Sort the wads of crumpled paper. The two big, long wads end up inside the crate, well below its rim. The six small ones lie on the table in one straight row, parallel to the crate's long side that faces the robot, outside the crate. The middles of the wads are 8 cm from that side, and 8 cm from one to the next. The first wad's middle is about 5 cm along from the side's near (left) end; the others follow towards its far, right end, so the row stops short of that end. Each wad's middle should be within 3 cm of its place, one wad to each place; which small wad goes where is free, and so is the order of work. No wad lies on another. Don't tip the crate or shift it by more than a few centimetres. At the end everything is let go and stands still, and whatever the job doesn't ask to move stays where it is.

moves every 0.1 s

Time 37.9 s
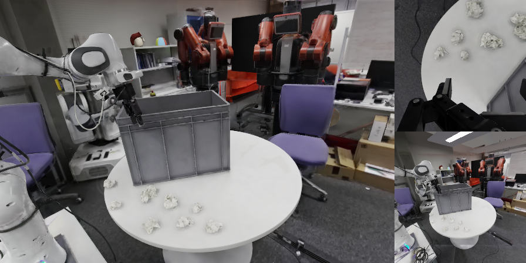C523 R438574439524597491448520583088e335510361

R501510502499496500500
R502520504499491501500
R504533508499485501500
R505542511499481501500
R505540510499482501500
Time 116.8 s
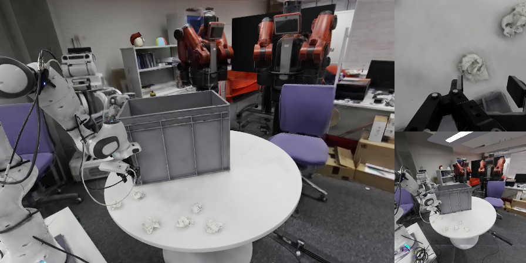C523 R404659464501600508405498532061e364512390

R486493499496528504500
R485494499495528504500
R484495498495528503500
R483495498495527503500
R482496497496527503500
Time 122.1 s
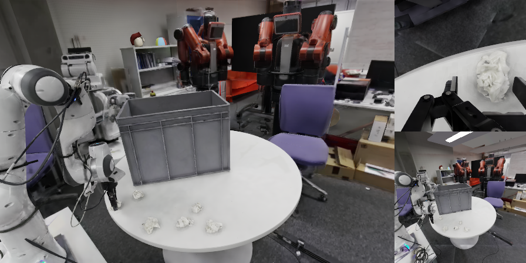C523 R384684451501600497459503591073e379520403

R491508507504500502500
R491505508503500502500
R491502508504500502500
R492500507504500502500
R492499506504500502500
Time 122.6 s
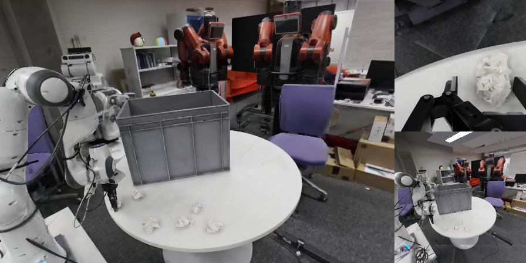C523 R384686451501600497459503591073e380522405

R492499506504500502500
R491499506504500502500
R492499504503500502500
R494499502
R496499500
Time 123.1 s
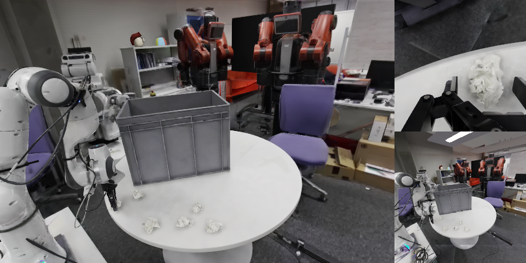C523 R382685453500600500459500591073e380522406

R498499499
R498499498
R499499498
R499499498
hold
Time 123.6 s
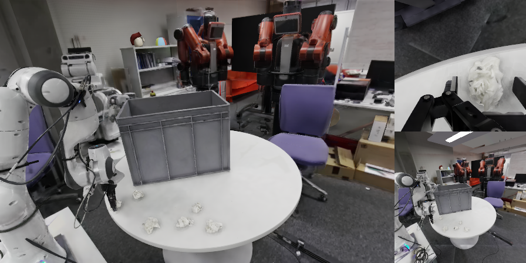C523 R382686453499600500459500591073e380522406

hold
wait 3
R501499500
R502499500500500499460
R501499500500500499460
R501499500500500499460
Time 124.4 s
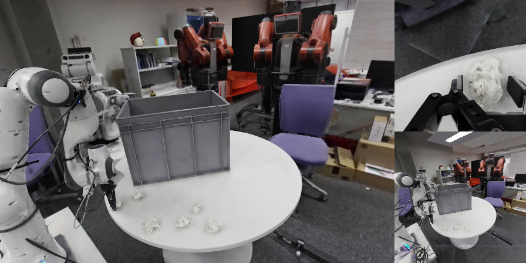C523 R381686453499600500459499591056e380522406

R502499500500500499460
R502499500500500499460
R502499500500500500460
R501499500500500500464
R501500499499500500464
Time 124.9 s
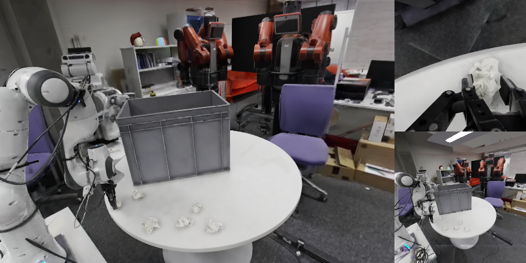C523 R382685453500600501460499591036e380522405

R500500499499500500464
hold
hold
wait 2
R500488499
R501477499500498500490
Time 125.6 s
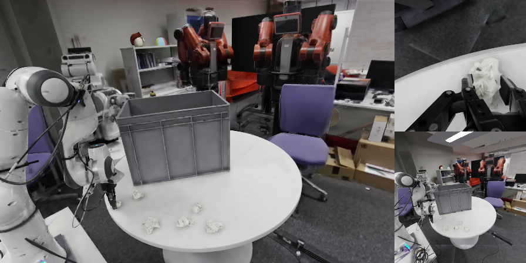C523 R381684454499600500460499592036e379521404

R502456498501495499490
R504440496501492498490
R515436496502486497490e399464456
R525436496502480496490e389471463
R537446501503476496490e412480475
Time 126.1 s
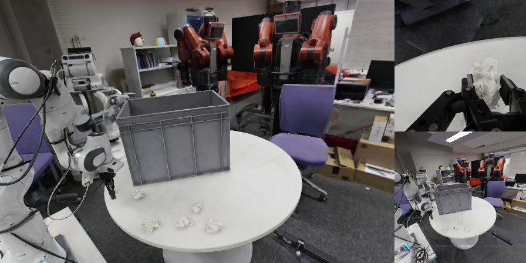C523 R382671455496600502455496589036e368513393

R545454509505472496490e440488482
R543464512505474497490e463494489
R546473519506475498490
R546482525505477499490
R539490526505482501490
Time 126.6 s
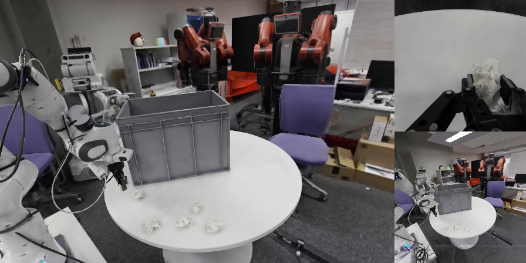C523 R397660456501600506431496573036e353510389

R539496528505482502490
R541499530505482502490
R538501529505483503490
R541504531505483503490
R544506532505482502490
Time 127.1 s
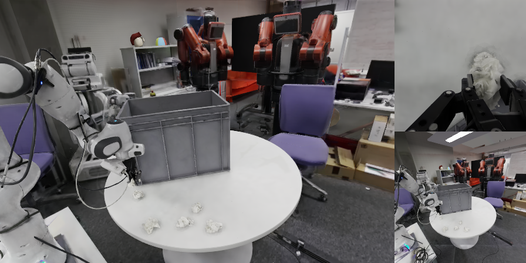C523 R412658462501599510416495554036e366512389

R540507530505484502490
R540513531505483502490
R541519531505481502490
R536520529505484501490
R527532526504487502490
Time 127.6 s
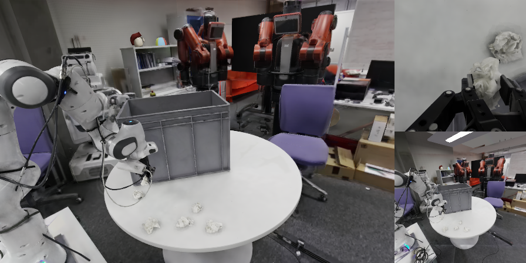C523 R424661468499599514406494535036e382517389

R518541524504490501490
R511546523504491501490
R507538522504494501490
R506535520504496500490
R508530517503498499490
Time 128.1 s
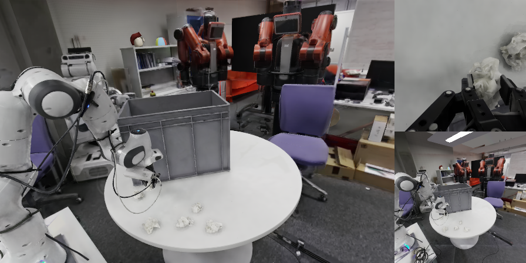C523 R426673471496599515404492526036e394525393

R508528515503499499490
R507525514
R507523514
R507521513
R507519513
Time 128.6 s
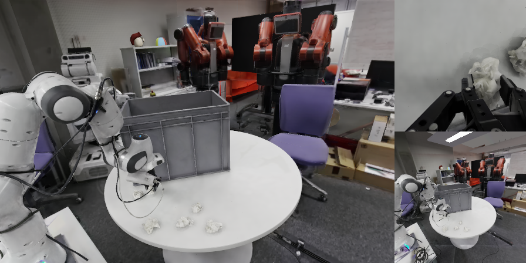C523 R426679472495599516403492524036e398529396

R507518512502501499490
R507518512
R506517511
R506515511
R506512511
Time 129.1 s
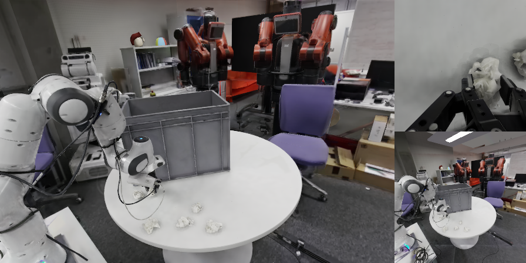C523 R426682472495599516403492523036e400531398

R506510511
R506509510
R506509510
R506509509
R505508508
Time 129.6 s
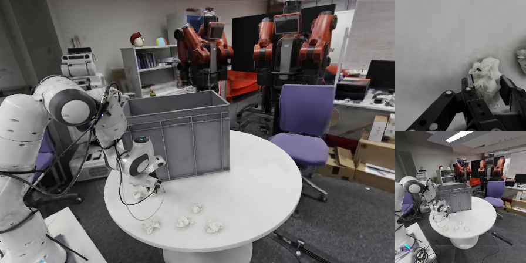C523 R427683474496599517403492524036e400532399

R503506506
R502504504
R501501502
hold
R500498499
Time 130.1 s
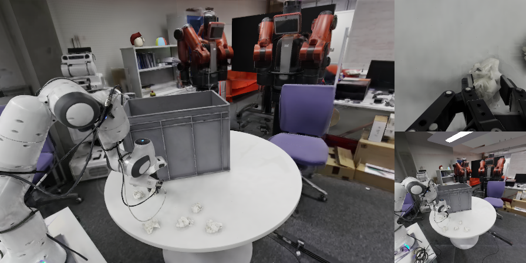C523 R428685476496598518403492525036e402534400

R500498498
R499498498
R499498498
R499498498
R499498498
R499498498
R499498498
R499498498
R499498498
R499498498
R499498498
R499499498
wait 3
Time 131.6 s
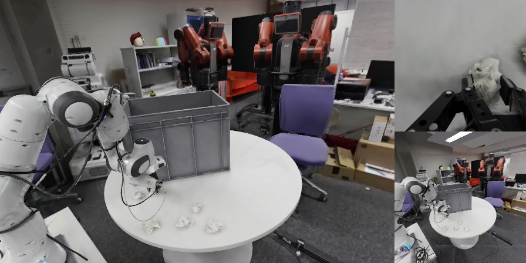C523 R428684475497598517403492524036e402533400

hold
hold
R500500500500499500517
R500500500500499500517
R501488498500499500517
R501477496500499500510
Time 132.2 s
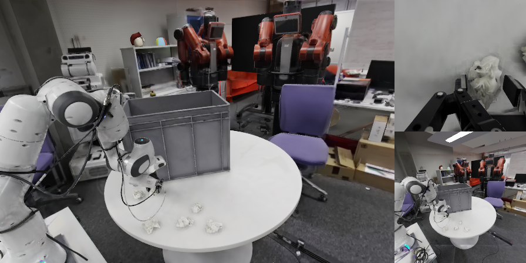C523 R428683475497598518403492524053e401532399

R501458492
R501443486
R502435476498501501500
R503434467497503500500
R503450456496507501500
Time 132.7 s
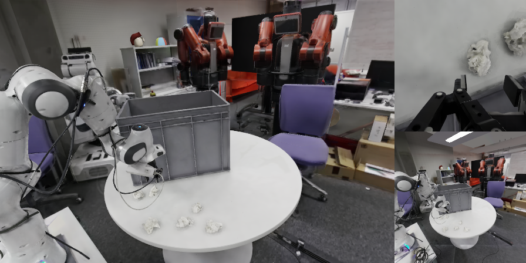C523 R430664472497598520404491528053e392522388

R502466448495510501500
R501479448495511502500
R501488448495511502500
R502493450496512502500
R503495453496511502500
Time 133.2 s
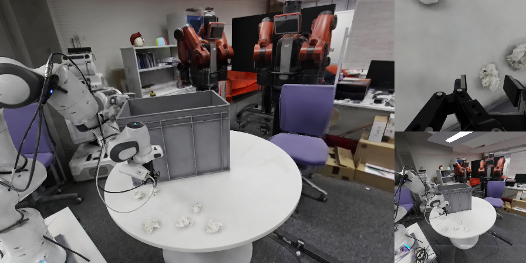C523 R431658453498599515410491544053e377514383

R504498453496510501500
R504499454497510501500
R504500457497509501500
R504501457498508501500
R505502458498507501500
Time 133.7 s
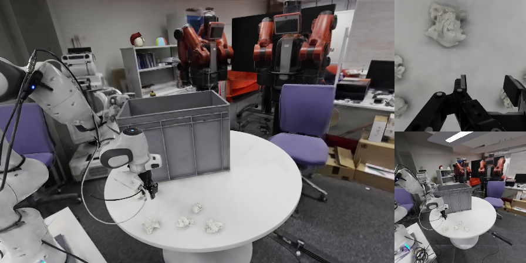C523 R433659436498599512418492556053e369511383

R505503461499506501500
R504501472499504501500
R504501478500503501500
R504501482500502501500
R505501484501502500500
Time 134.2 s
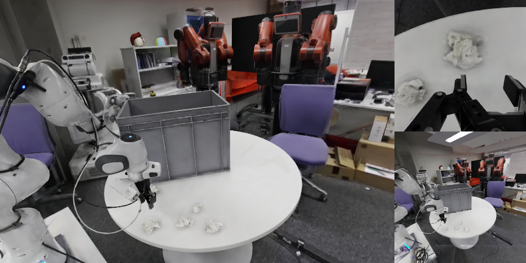C523 R434661425498600509422493562053e367511383

R505501486
R505501489501501500500
R505500491
R505500493
R505500493501500499500
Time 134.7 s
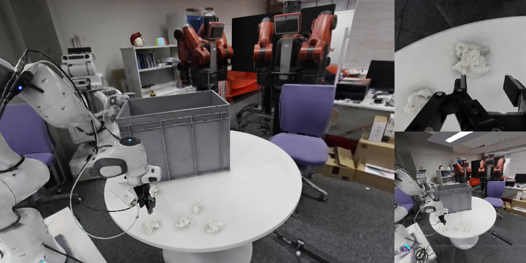C523 R434662419498600509424493564053e367511382

R506500493
R506500495502500499500
R506499498
R505499500
R505499502
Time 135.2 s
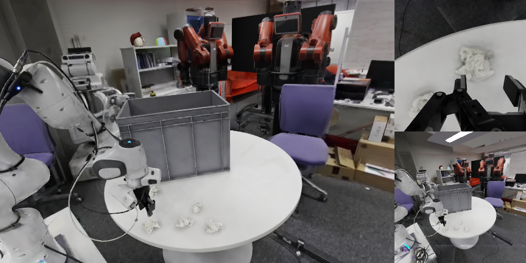C523 R434662416497600509425492565053e367510382

R505499503
R505498503
R505498503
R504499503
R503499503
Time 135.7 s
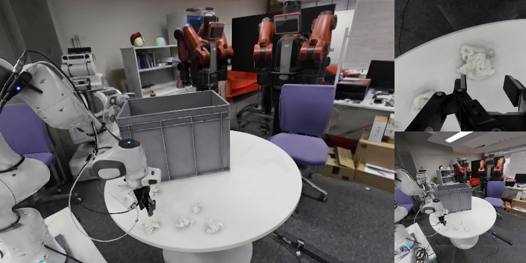C523 R435662416498600510424493565053e367510382

R502499504
R501499504
R501499504
R501500503
R501500502
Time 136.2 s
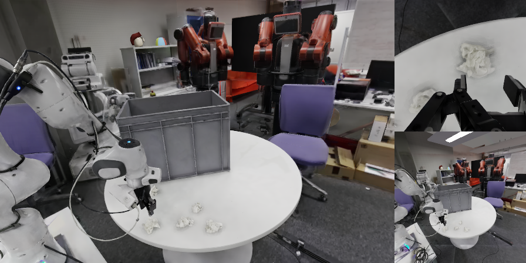C523 R435662417499599510424493564053e367510382

hold
hold
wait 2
R500508500500497501536
R500515500500493500536
R501530501500490500533
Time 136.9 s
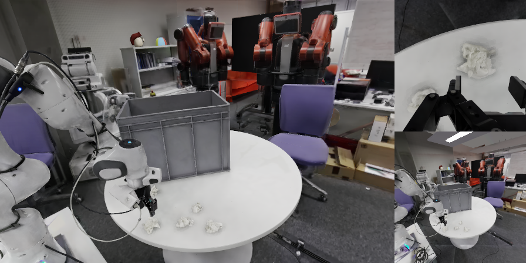C523 R436663416499600509420494560069e370511381

R501539502501491500524
R499544504502493501514
R497543507503496502505
R497537510502498502500
R498529510
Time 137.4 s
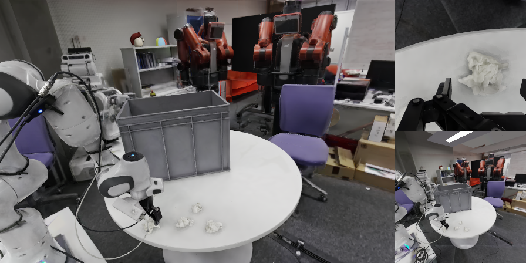C523 R436676416498600510416493553088e387517375

R499522509
R500517506
R500515504
R500514503
R499513503
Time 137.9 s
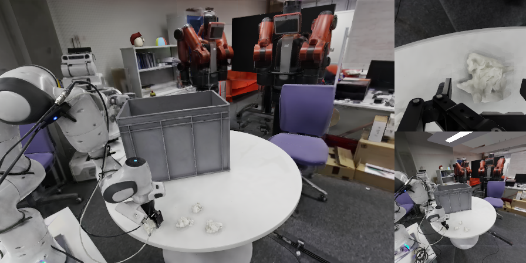C523 R436681417497599510415492553088e394521376

R499513503
R499511503
R499508502
R499506502
R499504501
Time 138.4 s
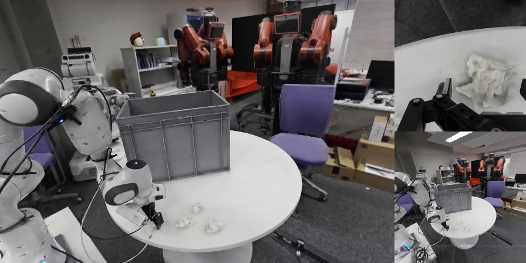C523 R436684418497599510416492553088e396523377

R499503501
R499503501
R499502501
R499502501
hold
